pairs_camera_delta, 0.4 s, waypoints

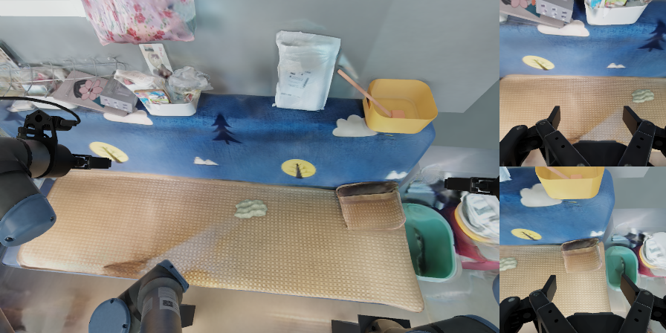R 512 44 589, 8 2 100, 99 8 -8, 88. L -418 -11 667, 7 1 100, 100 6 -7, 88. Camera 1510, -5 -49 -87

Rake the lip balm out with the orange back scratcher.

R: position x=-5 y=-10 z=+4 rotation rx=-3.5 ry=+1.4 rz=-8.9
